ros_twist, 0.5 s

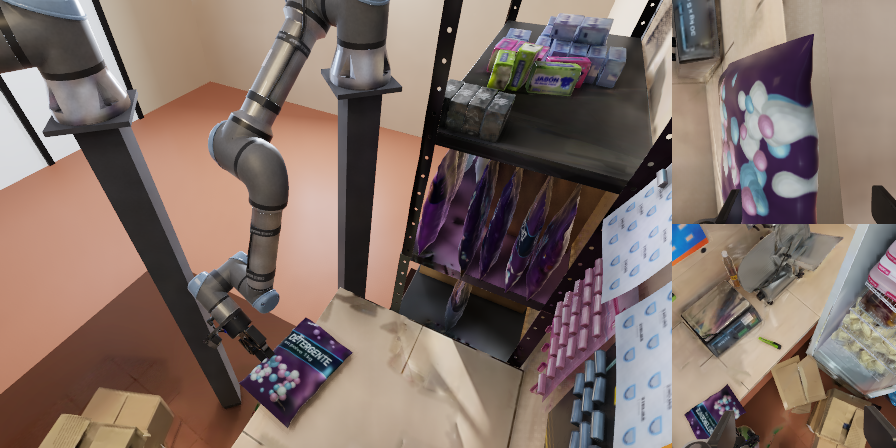R 370 -365 1089, 45 0 -89, 0 -100 -1, 88. L 323 -53 23, 72 52 -46, -37 -27 -89, 88. Camera 874 -6 1064, -70 20 -69, 27 96 0

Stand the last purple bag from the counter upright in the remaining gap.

right_twist: {linear: {x: 0.000, y: 0.000, z: 0.000}, angular: {x: 0.00, y: 0.00, z: 0.00}}
right_gripper: {position: 0.088}
left_twist: {linear: {x: 0.031, y: 0.023, z: 0.002}, angular: {x: 0.00, y: 0.00, z: 0.00}}
left_gripper: {position: 0.084}
